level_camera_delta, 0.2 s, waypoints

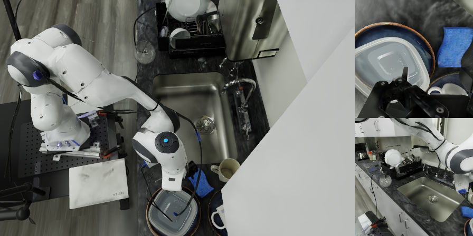R 28 1012 220, 15 98 -13, 81 -5 59, 82. Camera 1152, 1 89 45, 100 -1 0

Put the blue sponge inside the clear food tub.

R520509550492511501506
